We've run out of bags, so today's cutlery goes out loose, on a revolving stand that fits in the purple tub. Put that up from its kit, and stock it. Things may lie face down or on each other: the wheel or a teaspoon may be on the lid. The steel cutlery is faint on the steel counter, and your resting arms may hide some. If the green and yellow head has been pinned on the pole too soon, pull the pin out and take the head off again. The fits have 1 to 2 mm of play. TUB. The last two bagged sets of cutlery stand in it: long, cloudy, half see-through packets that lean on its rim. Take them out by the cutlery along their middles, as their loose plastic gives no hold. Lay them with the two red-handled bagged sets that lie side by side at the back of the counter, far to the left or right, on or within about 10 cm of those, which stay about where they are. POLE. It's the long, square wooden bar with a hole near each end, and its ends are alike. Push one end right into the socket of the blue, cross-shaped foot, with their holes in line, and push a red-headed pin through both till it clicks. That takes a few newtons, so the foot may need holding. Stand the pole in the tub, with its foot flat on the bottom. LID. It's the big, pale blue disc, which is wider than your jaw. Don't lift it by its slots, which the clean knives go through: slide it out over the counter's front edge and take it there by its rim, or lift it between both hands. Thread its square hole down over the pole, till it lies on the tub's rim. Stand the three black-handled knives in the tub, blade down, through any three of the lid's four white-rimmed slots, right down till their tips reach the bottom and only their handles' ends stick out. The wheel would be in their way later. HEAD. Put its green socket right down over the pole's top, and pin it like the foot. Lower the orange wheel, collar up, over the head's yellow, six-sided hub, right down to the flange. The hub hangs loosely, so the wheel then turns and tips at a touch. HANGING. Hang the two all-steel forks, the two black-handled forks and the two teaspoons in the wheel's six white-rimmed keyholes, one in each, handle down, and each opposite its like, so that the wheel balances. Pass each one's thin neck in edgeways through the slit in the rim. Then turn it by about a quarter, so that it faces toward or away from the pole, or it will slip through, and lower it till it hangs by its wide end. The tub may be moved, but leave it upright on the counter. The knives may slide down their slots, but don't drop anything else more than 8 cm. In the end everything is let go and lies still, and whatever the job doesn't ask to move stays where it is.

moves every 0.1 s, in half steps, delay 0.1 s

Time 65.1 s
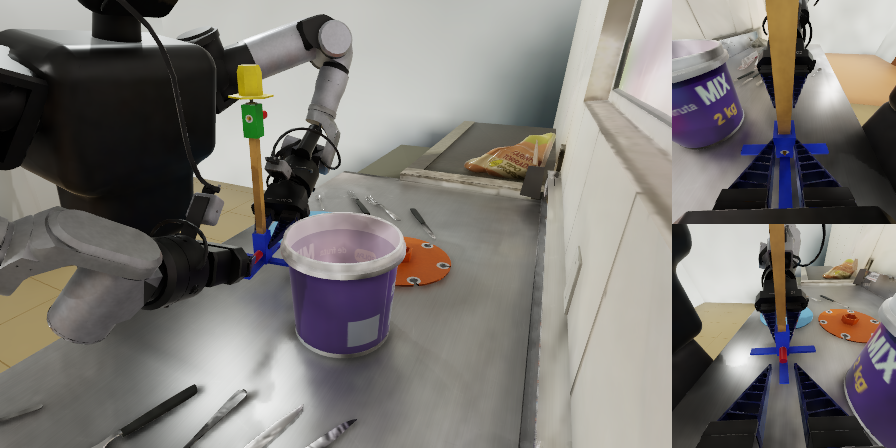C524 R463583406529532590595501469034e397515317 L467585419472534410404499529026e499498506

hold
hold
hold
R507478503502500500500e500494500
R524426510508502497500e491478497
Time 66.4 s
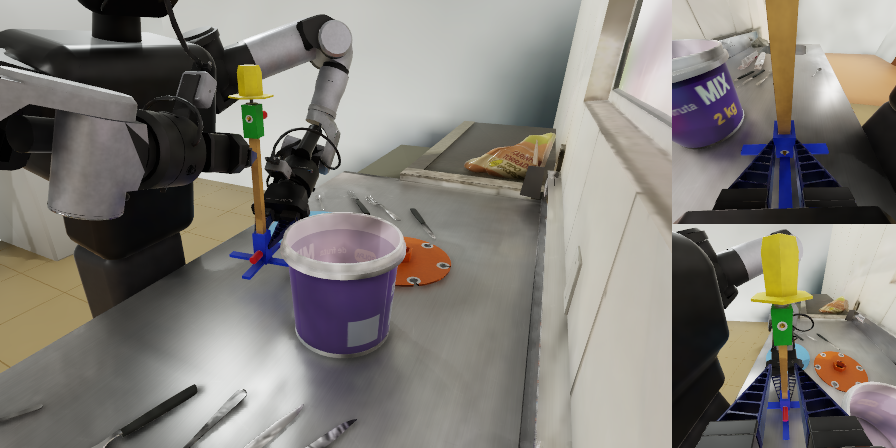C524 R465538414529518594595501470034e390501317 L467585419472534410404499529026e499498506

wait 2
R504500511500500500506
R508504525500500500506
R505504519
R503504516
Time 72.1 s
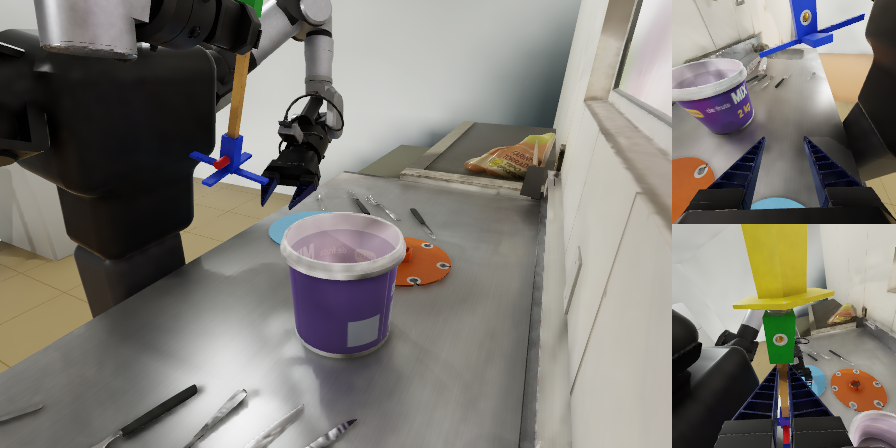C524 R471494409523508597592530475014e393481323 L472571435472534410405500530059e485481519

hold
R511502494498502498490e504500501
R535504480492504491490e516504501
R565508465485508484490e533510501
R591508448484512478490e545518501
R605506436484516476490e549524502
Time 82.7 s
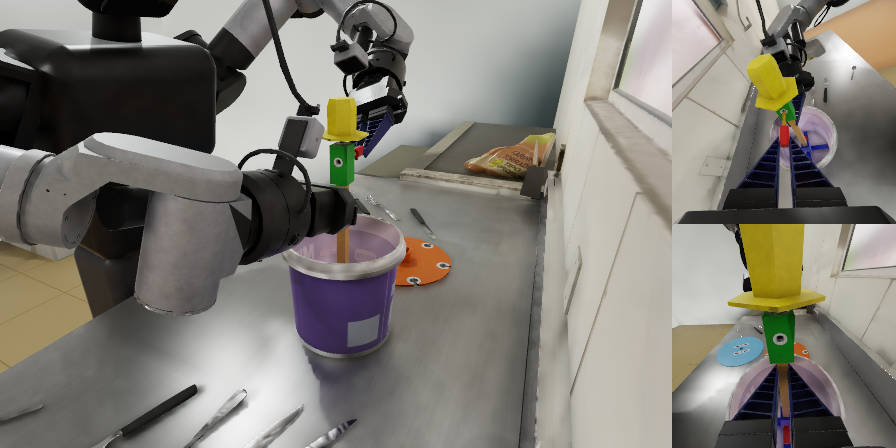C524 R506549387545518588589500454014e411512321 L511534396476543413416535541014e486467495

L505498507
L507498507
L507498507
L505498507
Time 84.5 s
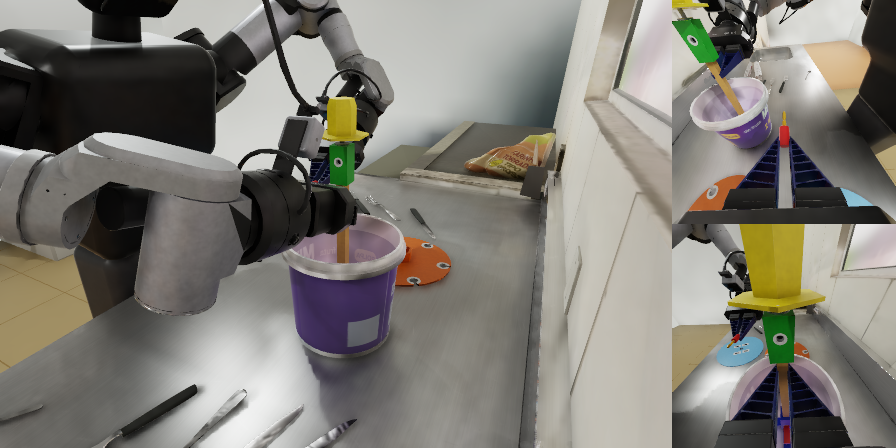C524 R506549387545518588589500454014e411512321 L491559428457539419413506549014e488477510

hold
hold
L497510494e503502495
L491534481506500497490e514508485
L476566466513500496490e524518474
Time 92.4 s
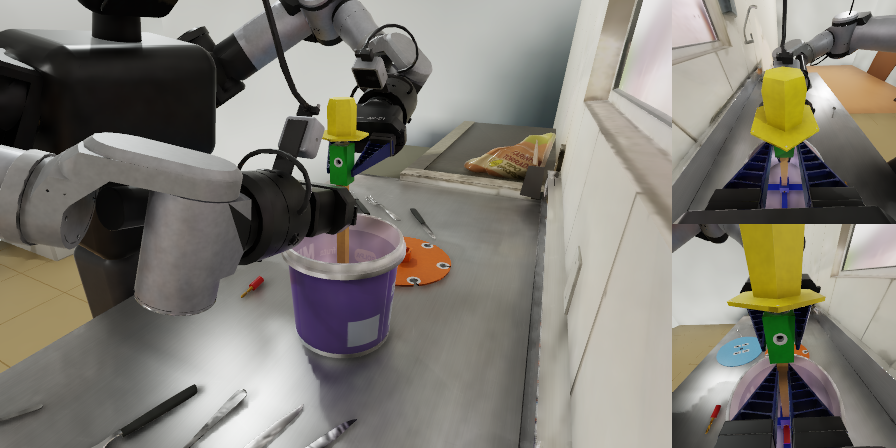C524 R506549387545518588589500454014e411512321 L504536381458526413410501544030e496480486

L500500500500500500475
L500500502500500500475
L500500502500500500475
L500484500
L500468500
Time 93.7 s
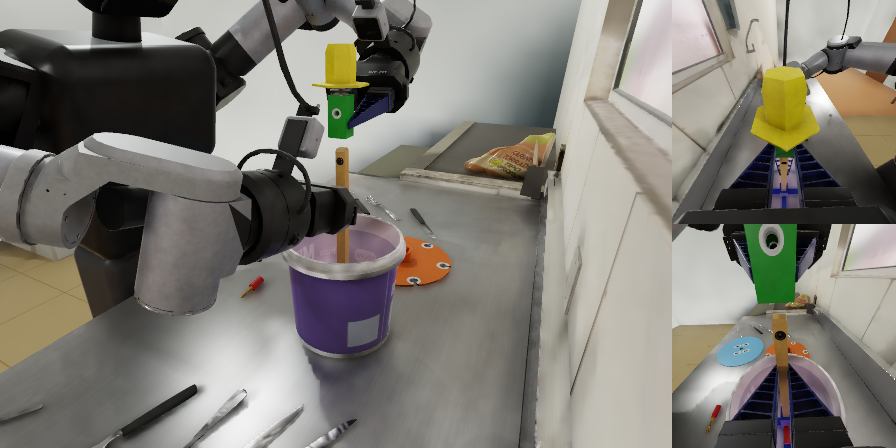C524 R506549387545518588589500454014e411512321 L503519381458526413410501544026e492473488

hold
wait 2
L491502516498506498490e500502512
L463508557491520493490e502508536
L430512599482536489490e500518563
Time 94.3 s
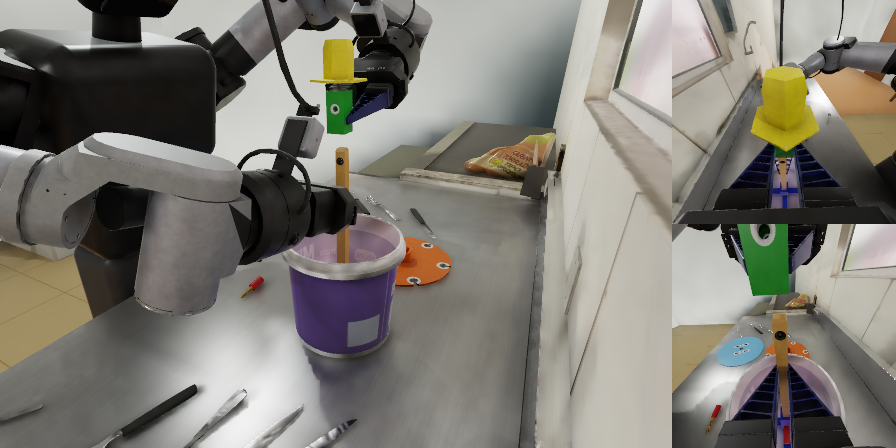C524 R506549387545518588589500454014e411512321 L501519385455526415412504548026e491473490

L413512620476542490490e498524573
L415504612472538493490e495522568
L442500575481524497490e496516545
L477500530494508501490e497506519
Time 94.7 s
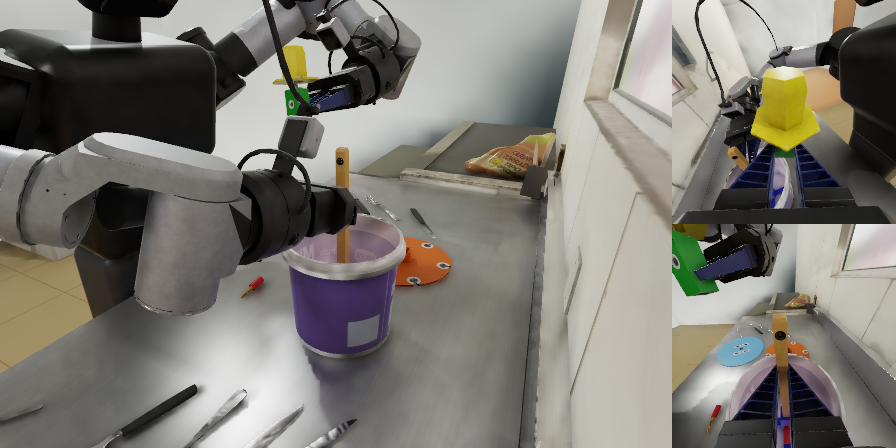C524 R506549387545518588589500454014e411512321 L486520406436517425428520567026e491477502

L493500505
hold
hold
hold
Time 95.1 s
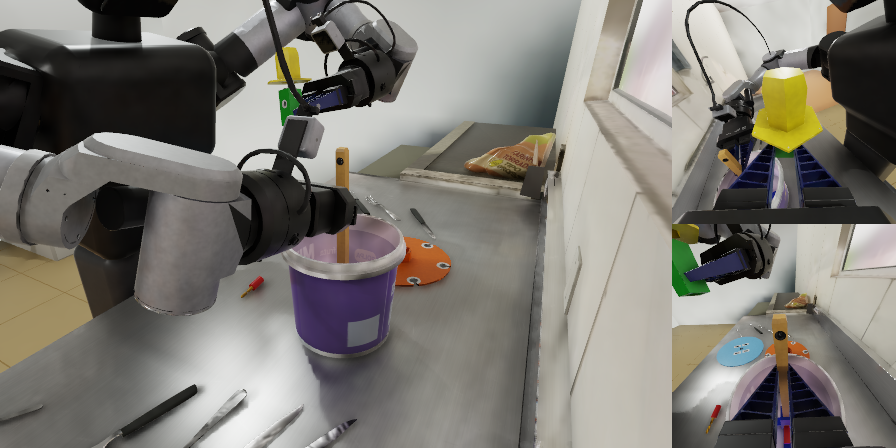C524 R506549387545518588589500454014e411512321 L483521409433515427430521569026e491478505

hold
L502510500e504504497
L508540501500496502490e511514494
L513582504503490506490e518526489
L510620512508486509490e524540488
L502648524512486512490e528552487
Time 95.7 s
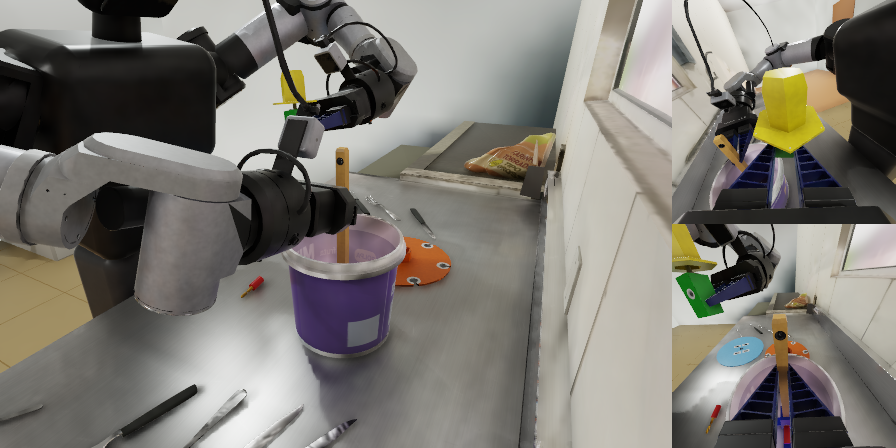C524 R506549387545518588589500454014e411512321 L485532410437514424427520565026e493482503

L490664536514484512490e531562489
L476672549518484509490e525566494
L459666560520486511490e522568496
L448648564518488509490e516566497
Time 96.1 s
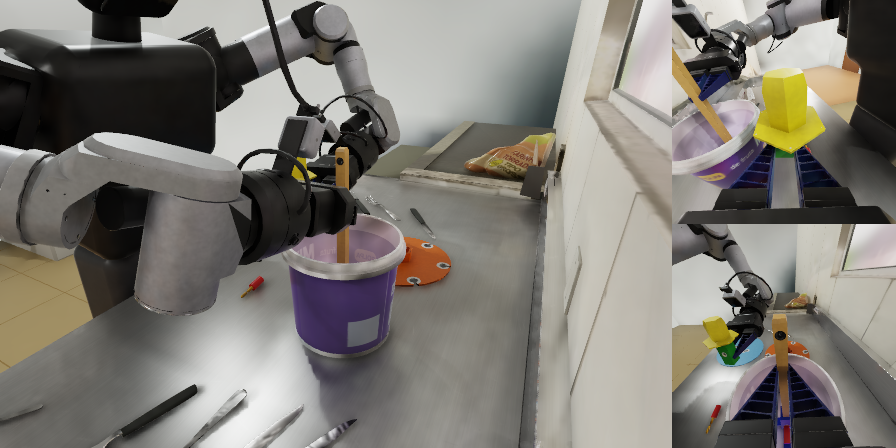C524 R506549387545518588589500454014e411512321 L483566418445519419419510557026e499494502

L444622562517492507490e510560500
L448590551514496508490e507546503
L465552530507498505490e504530501
L484522513e502512500
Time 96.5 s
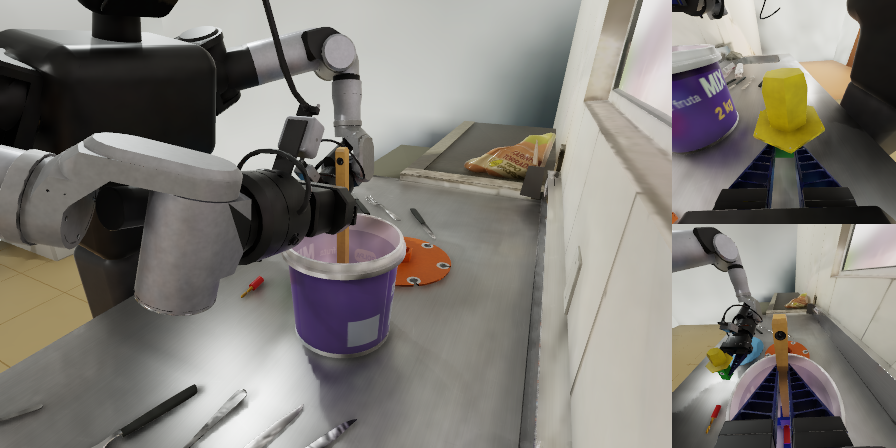C524 R506549387545518588589500454014e411512321 L473589429448525418416501554026e501504502

L494504503
hold
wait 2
L498510500
L498520500
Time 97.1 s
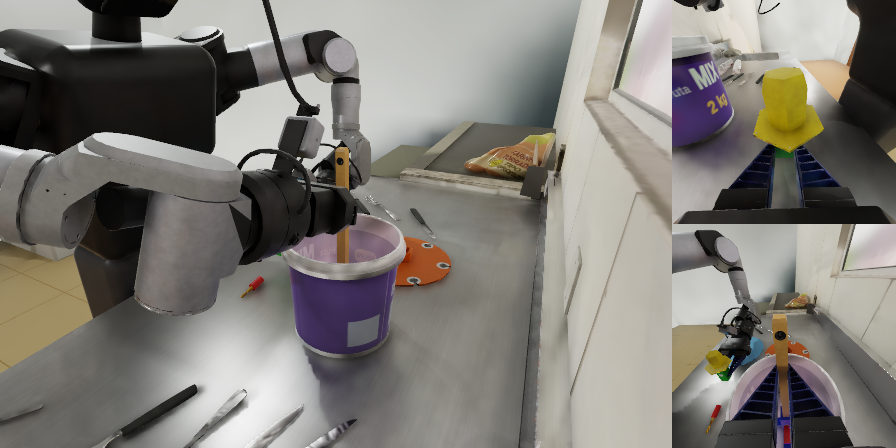C524 R506549387545518588589500454014e411512321 L472591430448526418415500553026e501506502

L502524500
L502524500
L502524500
L502524500
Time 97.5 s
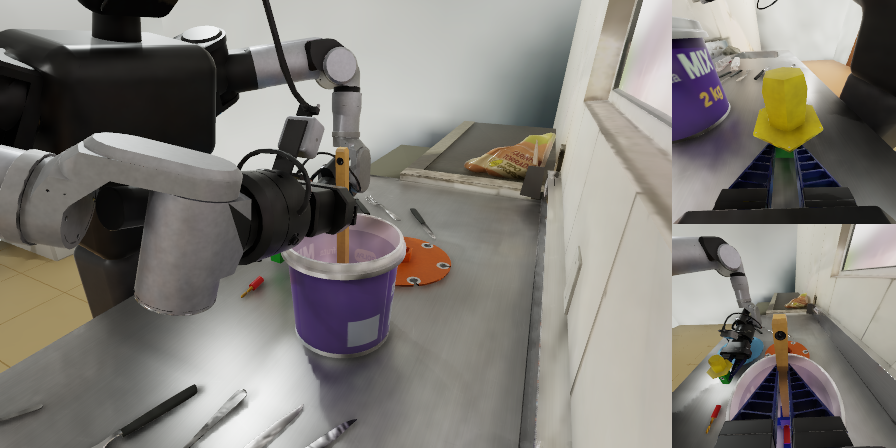C524 R506549387545518588589500454014e411512321 L472595430448525418416500554026e502510500

R500502500500500500527 L502514500500500500525
R500502500500500500527 L502504500500500500525
R502498500500500500521 L504500497500500500520
R502492502502500498505
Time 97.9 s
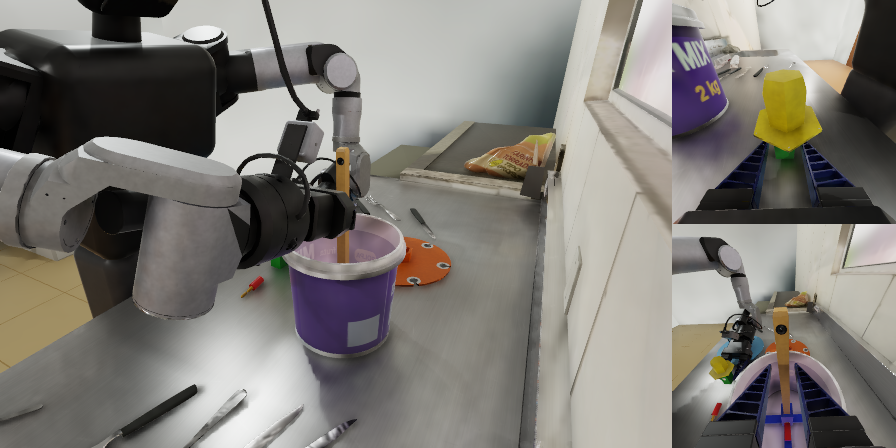C524 R506550386545519587589500454037e411512321 L472598430448525418416500554047e502513499

R502492502
R500494502
hold
R497490492 L505494507
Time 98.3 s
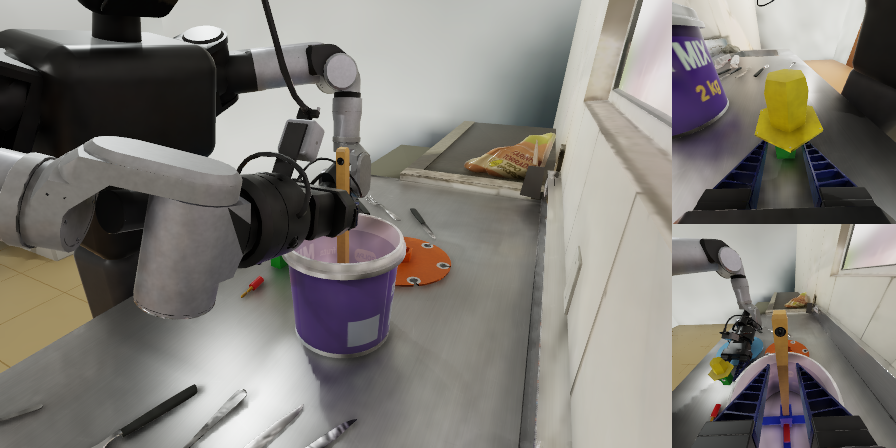C524 R506549386545518587589500454040e411512321 L472598430448525418416500554049e502513499

R491482485498500498500 L509488515
R491478481 L511488518
R489476484 L511488516
R491478483498500498500 L513486518
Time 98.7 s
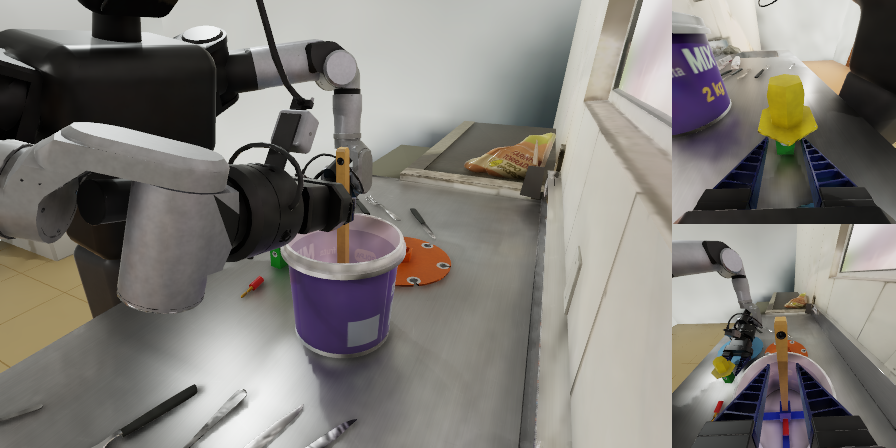C524 R505546383545519587589499454040e409510320 L473596432448525418416500554049e502511501

R491478483 L513486518
R492482487498498498500 L511490514
R486470478489498494500 L519478529
R482454465480500487500 L530462548
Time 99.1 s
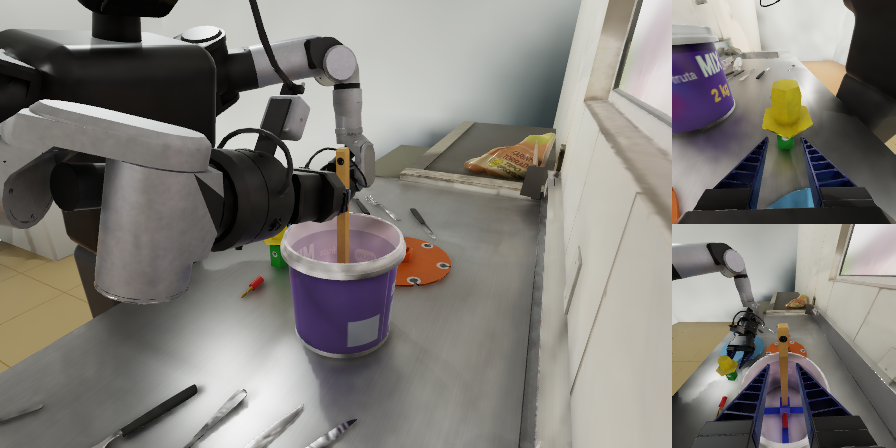C524 R503542380545521587589496455040e406507320 L476592436448525418416499554049e501508503

R483458472480500487500 L524476532
R487472486484498491500 L508494509
R490476490484498491500
R490478490486500490500
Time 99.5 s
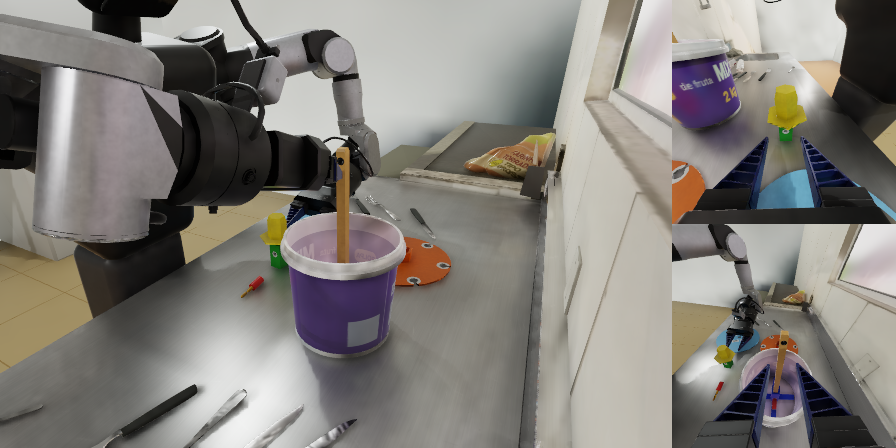C524 R500535374547529584588483456040e401500319 L479588441448525418416500554049e500504506

R492478489486500490500
R492478487484500491500
R492474487484500489500 Le496502513
R492478489484500491500 Le496502513
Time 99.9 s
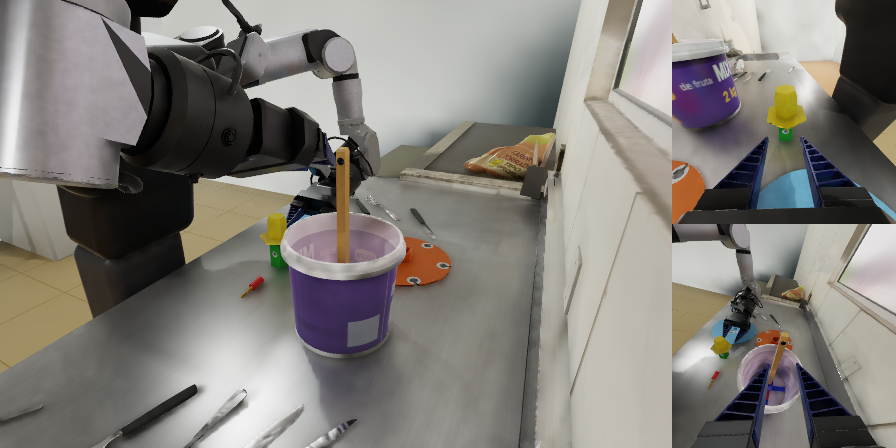C524 R498531372549534580587472459040e397496319 L479588441448526418416500554049e500504506

R492478489484498491500
R492476487484498491500
R490476488484500491500
R490476490486500490500
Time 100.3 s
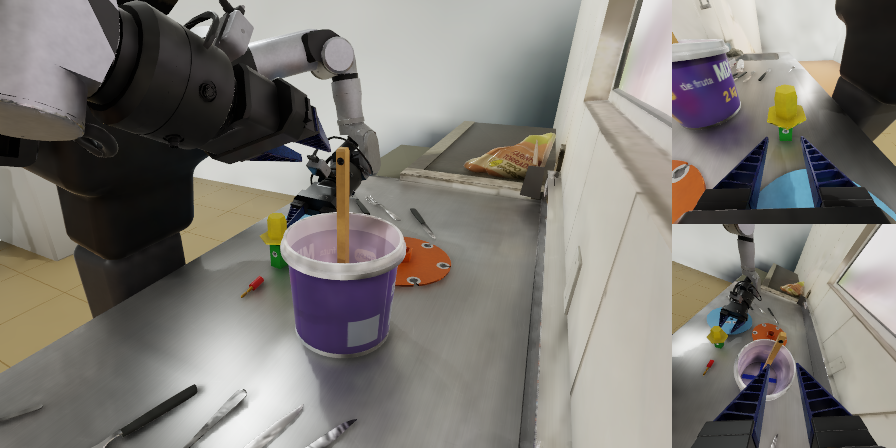C524 R496526369551540576585461463040e393492319 L479588441448525418416500553049e499505507

R492478491488498490500
R494480491488498492500
R493484493489500494500
R493484493489500494500
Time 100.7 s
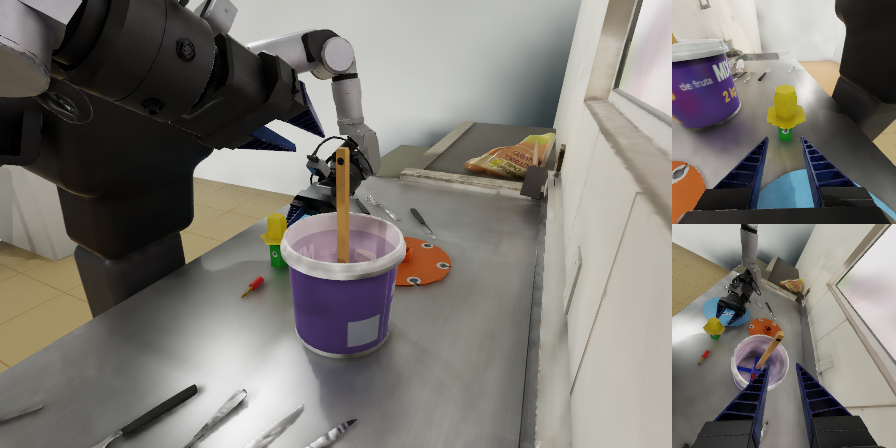C524 R495522366554544572582453467040e390490319 L479588441448525418416500554049e499505507

R495486493491500493500
R495486495493500495500
R497490496493500497500 Le496502511
R497490496495500497500 Le496502511
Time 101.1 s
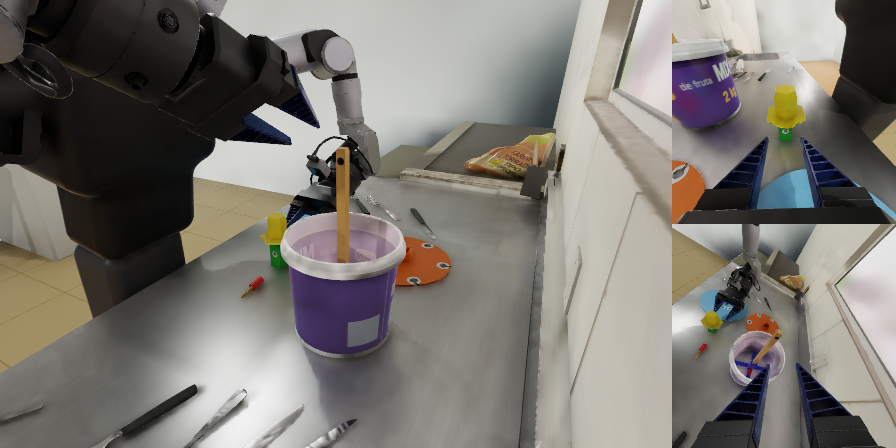C524 R494520365555546569580448470040e387488320 L479588441448526418416500554049e499505508

R495492497495498495500
R495492497493498495500
R495492497493500497500
R495492497
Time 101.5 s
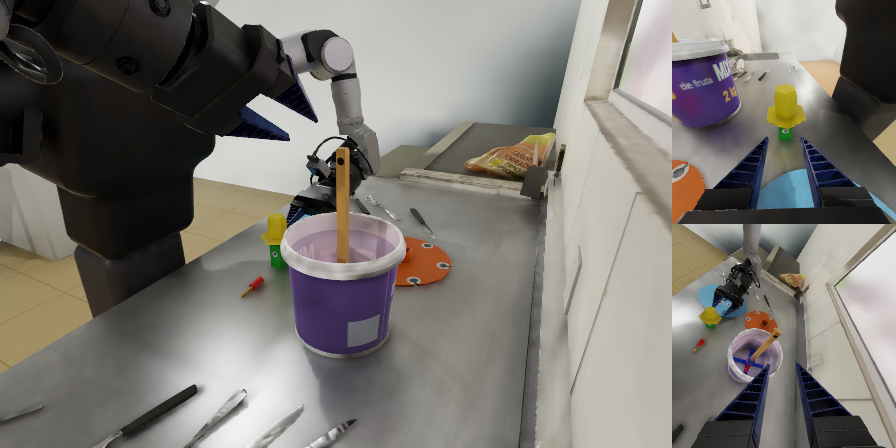C524 R493518364556548567579445473040e386488320 L479588441448526418415500553049e499505509

R497492496495500497500
R497492496
R498492498495500497500
R497494496
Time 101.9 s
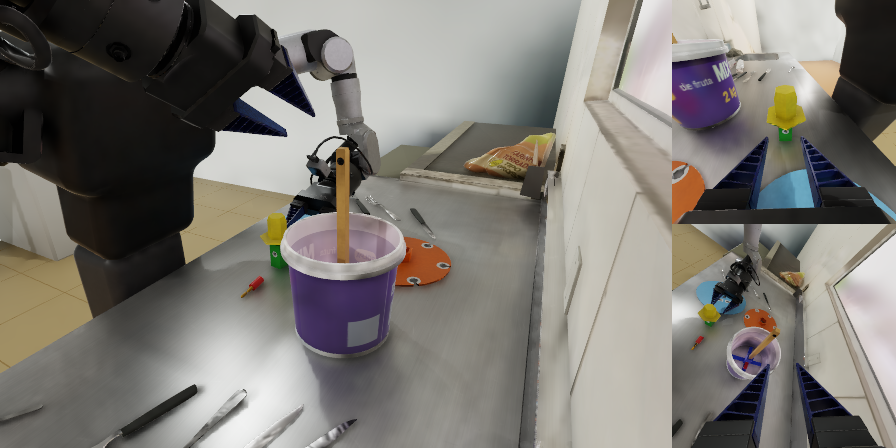C524 R493517363557549566578443474040e385487320 L479588441448525418416500554049e499505509

R498492498495500497500
R497492496495500497500
R497490496495498497500
R497492496495498497500
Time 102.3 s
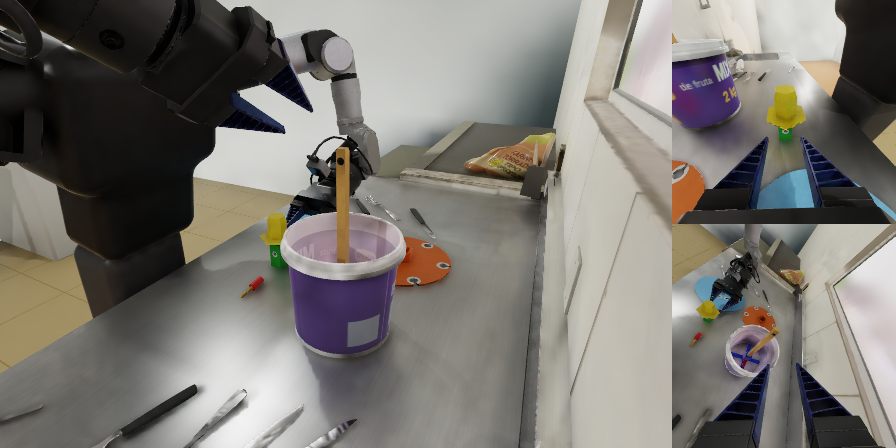C524 R492516363558550565577441476040e384486320 L479588441448525418416500554049e499505509

R497492496
R498496498
hold
hold
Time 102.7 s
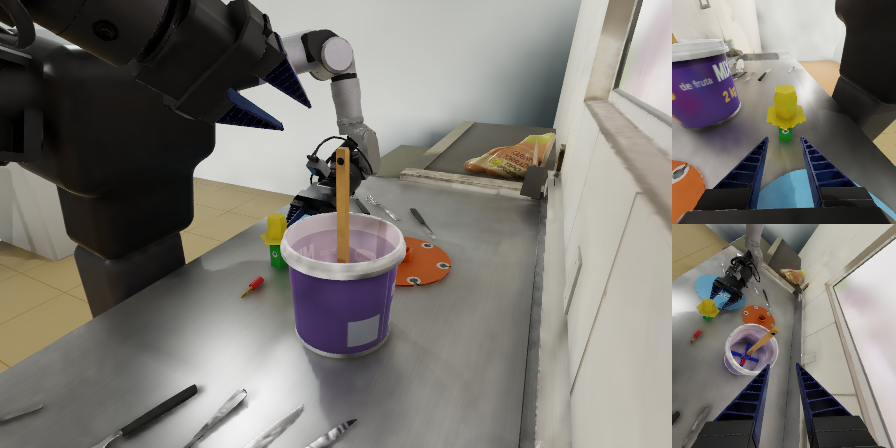C524 R492515362558550564576439477040e384486321 L479588441448525418416500554049e498505509

hold
L503502506504500499500e498496502
L514504520512500498500e494484511
L526504536519500495500e485470521
L541504550527496491500e479460530
L553506560533492490500e472456537
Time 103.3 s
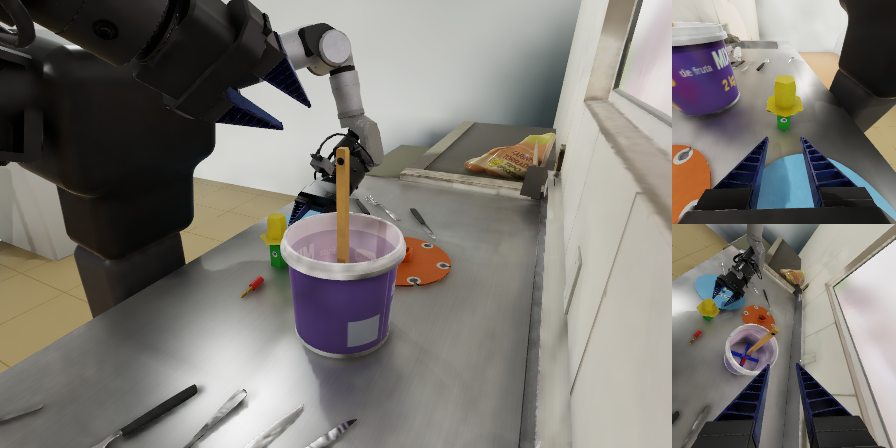C524 R492515362558550564576439478040e383486321 L483590447449536422415495553049e496501512

L562506567533488488500e465458543
L568504568532484486500e461464547
L570504565530478487500e457472548
L566502556524476488500e461482543
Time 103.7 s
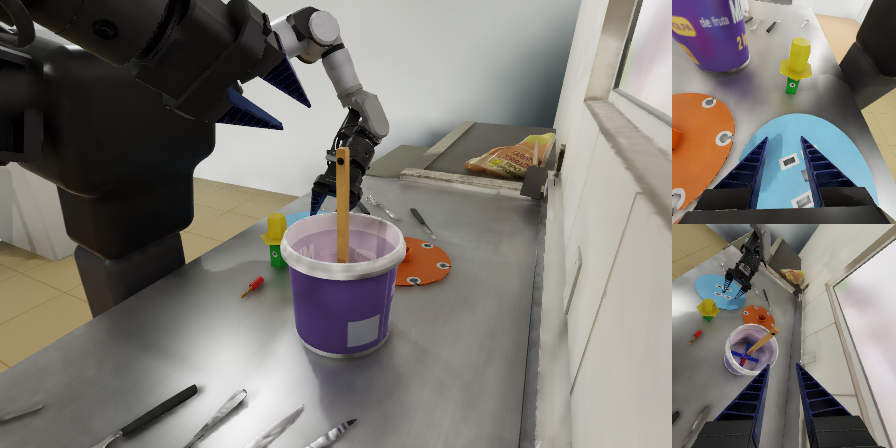C524 R492515362558550564576439478040e383486321 L493592460458556429411489544049e490493520

L554502546518480489500e466490536
L544500531513484492500e474496527
L527498516507490495500e484498515
L513498504e495498505
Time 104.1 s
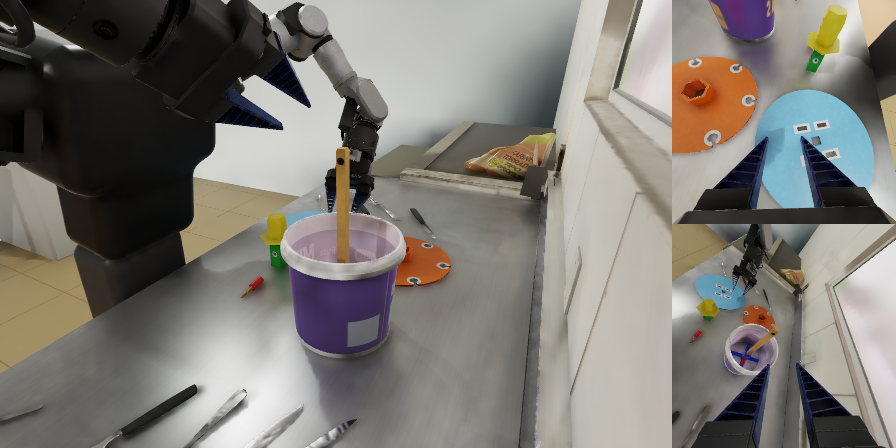C524 R492515362558550564576439478040e383486321 L506593471474570433404490527049e483491528

hold
hold
hold
hold
L500504500500500500540
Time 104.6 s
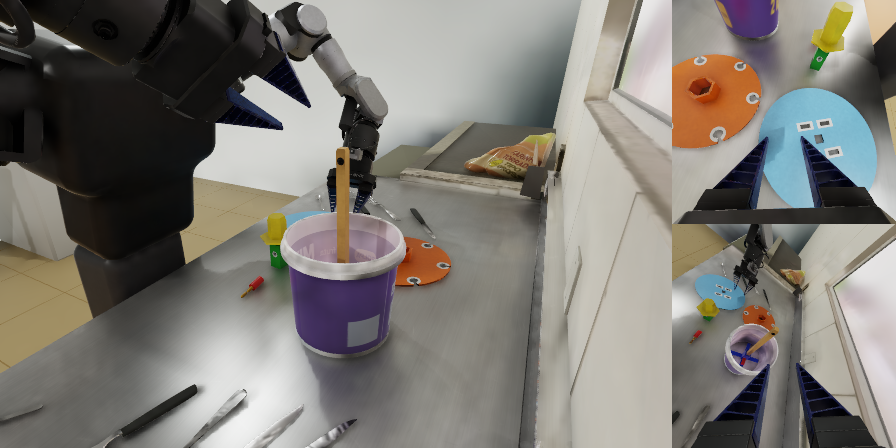C524 R492515362558550564576439478040e383486321 L507593471475571434404491526049e482490529

L500506500500500500540
L500508500500500500539
L502508500500500500520
L500508502500500500508
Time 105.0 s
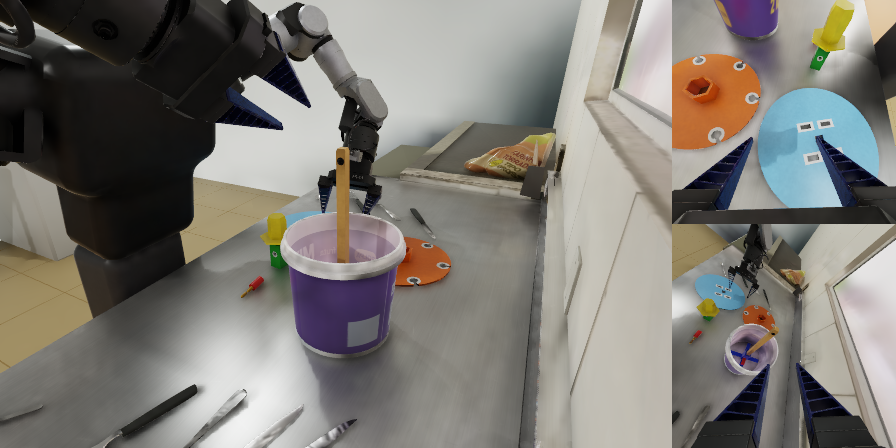C524 R492515362558550564576439478040e383486321 L506594471475570433404491526098e483491528

L500508502
L502508502
L502508502
L502508502
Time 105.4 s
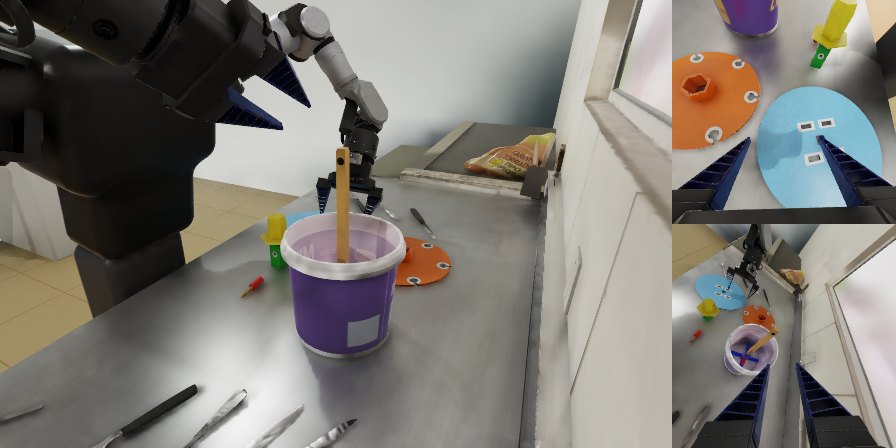C524 R492515362558550564576439478040e383486321 L506595471475570433404491526102e484491527

L502508502
L502508500
L502508500
L502506502
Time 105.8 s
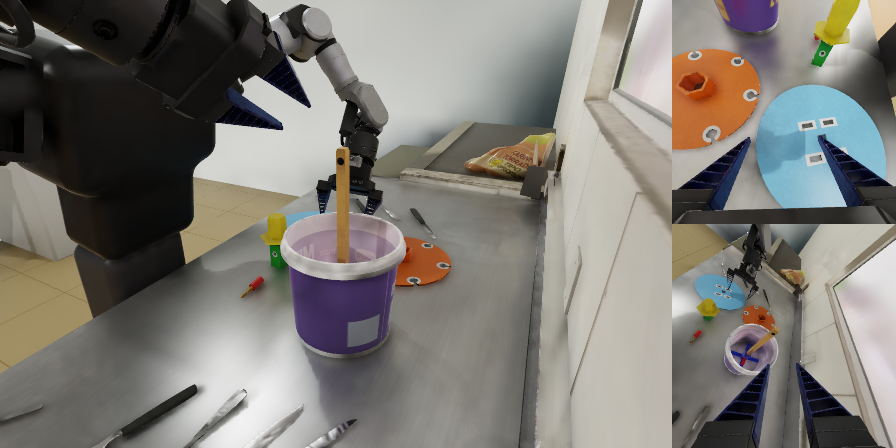C524 R492515362558550564576439478040e383486321 L506597471475570433404491526102e485492526

L502508502
L502508500
L500508500
L502508502
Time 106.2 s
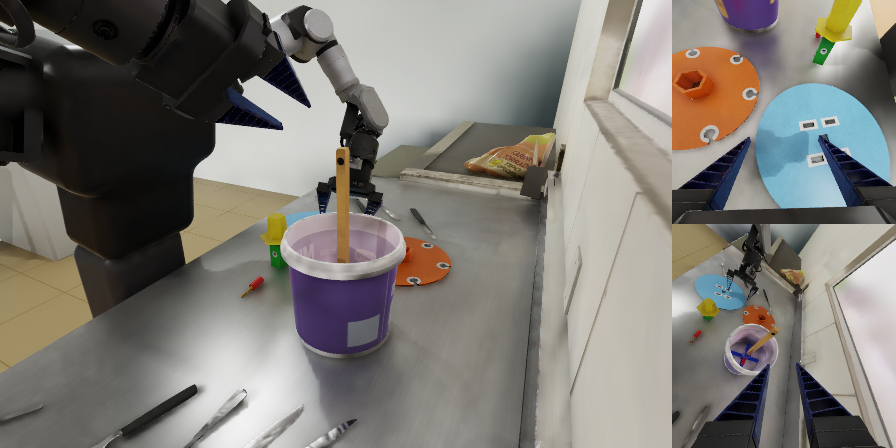C524 R492515362558550564576439478040e383486321 L506598471475570433404491526102e486492525

L502508502
L502508502
L500508500
L500508500
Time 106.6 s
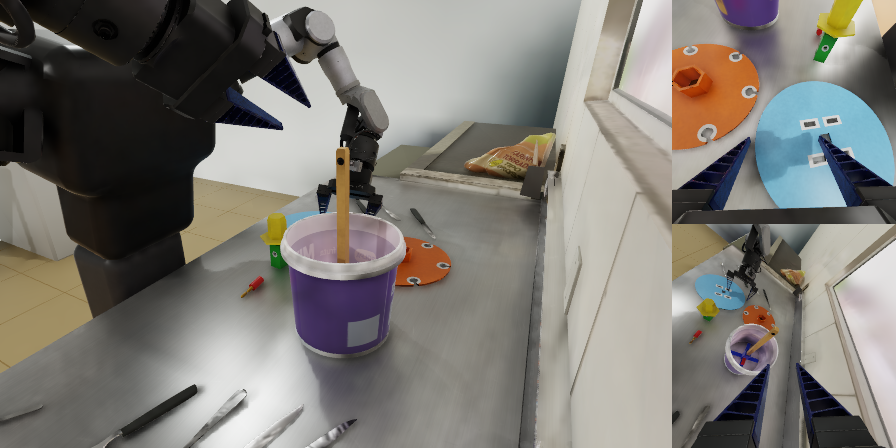C524 R492515362558550564576439478040e383486321 L506600471475570433404491526102e487493525

L502508500
L502506502
L502506502
L502508500
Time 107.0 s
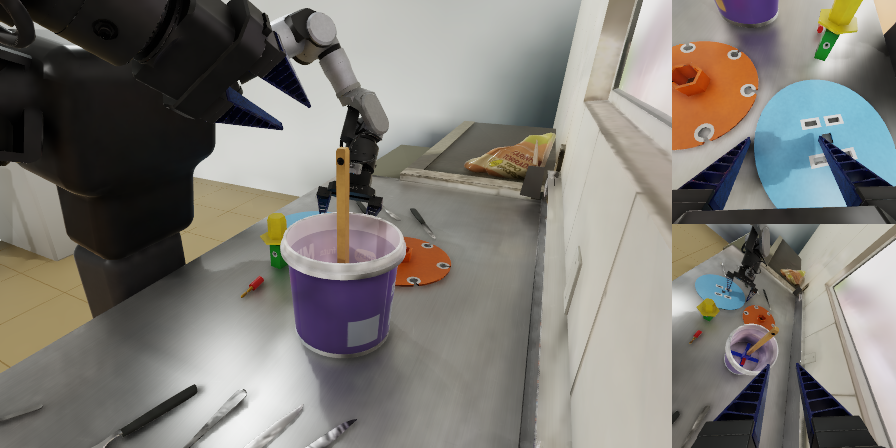C524 R492515362558550564576439478040e383486321 L506601471475570433404491526102e488494524

L500508500
L500506502
L500504502
L500500500
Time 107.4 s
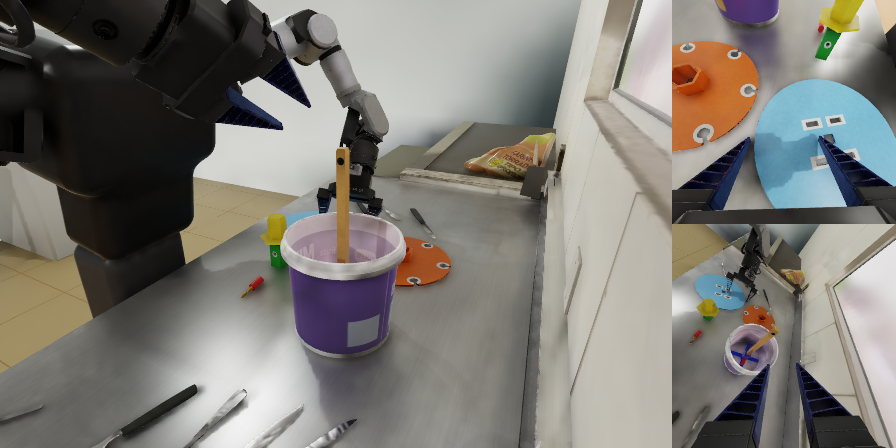C524 R492515362558550564576439478040e383486321 L506602471475570433404491526102e488494524

hold
L500498502
hold
hold
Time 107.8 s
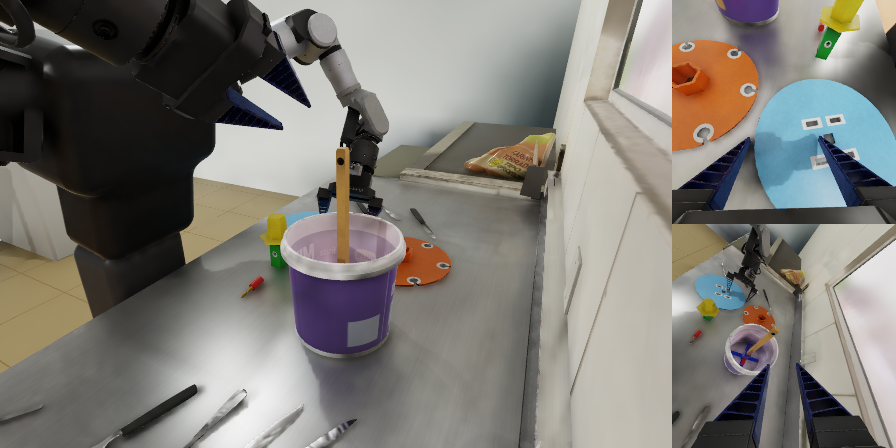C524 R492515362558550564576439478040e383486321 L507601471475570433404491526102e488494524

hold
L498500502
L490500504
L485500505
L483500505
L483500505
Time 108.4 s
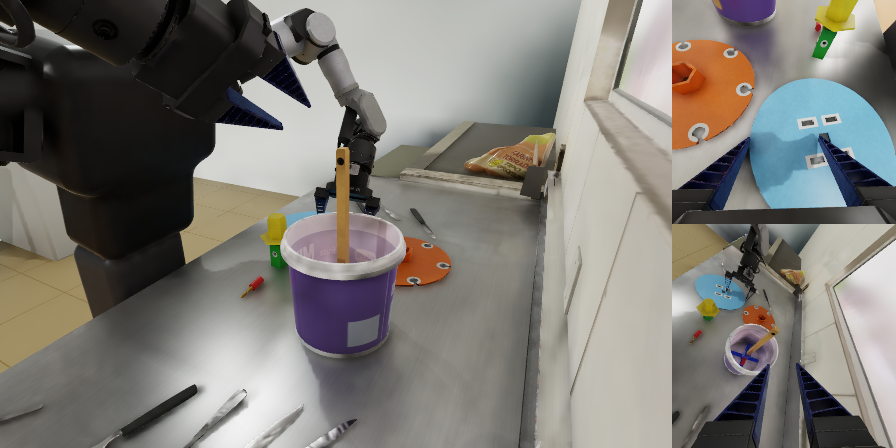C524 R492515362558550564576439478040e383486321 L504601472475570433404491526102e487494525

L481500505
L483500505
L483500505
L483500505
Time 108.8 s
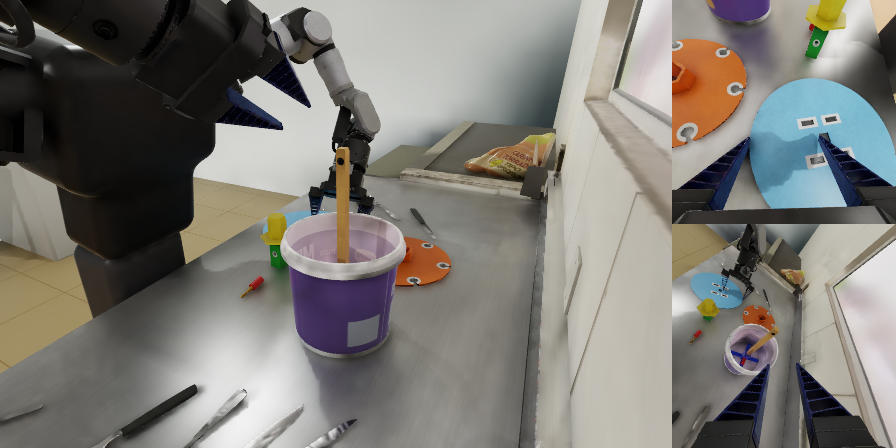C524 R492515362558550564576439478040e383486321 L501601473475570433404491526102e484493528

L480500503
L480500503
L483500505
L483500505
